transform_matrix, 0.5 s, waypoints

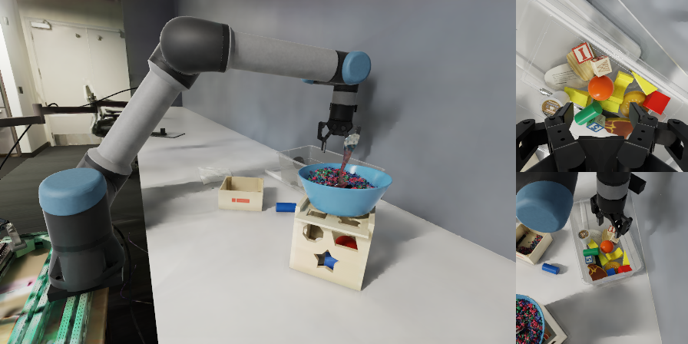R 745 22 163, -2 1 -100, 69 -73 -2, 65. Camera 124 -618 355, 43 85 -32, 90 -44 5
matrix: 0.727 0.687 -0.023 0.745 0.687 -0.727 0.009 0.022 -0.010 -0.022 -1.000 0.163; gripper: 0.065

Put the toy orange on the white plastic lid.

matrix: 0.725 0.688 -0.018 0.742 0.689 -0.725 0.008 0.024 -0.007 -0.018 -1.000 0.048
